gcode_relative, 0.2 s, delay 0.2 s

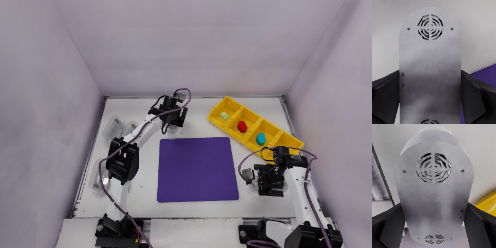R 184 -329 121, 1 17 -99, 100 3 2, 70. L 518 96 107, 62 -23 -75, -34 -94 0, 70. Camera -83 6 989, 55 3 -84, 4 -100 -1

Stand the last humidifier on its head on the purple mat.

T1 G91 G1 X1.2 Y21.3 Z1.6 A0.0 B-0.1 C0.0 S29.6
T2 G91 G1 X-10.5 Y-3.2 Z-0.7 A0.0 B0.2 C-3.4 S28.8
